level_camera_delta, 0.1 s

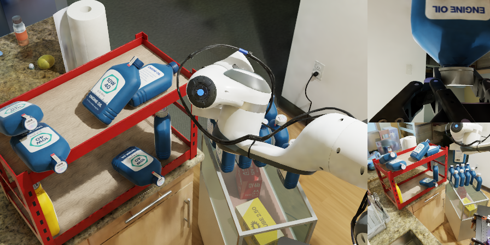R 136 842 1011, 28 52 81, -95 2 32, 41. Camera 1315, 0 72 70, 100 0 0

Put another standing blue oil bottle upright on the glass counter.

R517549508506521500460
